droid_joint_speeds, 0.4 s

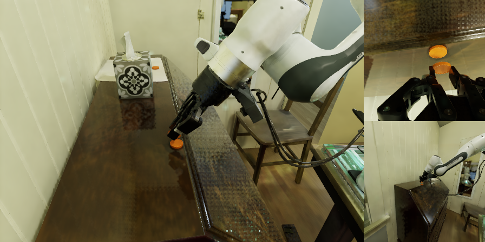R joints -28 7 42 -117 -29 157 35, 692 153 436, 59 2 -81, -1 100 1, 31. Camera 643 598 744, 6 -84 -54, -100 -7 0

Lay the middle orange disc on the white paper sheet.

[-0.01, 0.00, 0.00, 0.00, 0.01, 0.01, -0.02, 1.00]
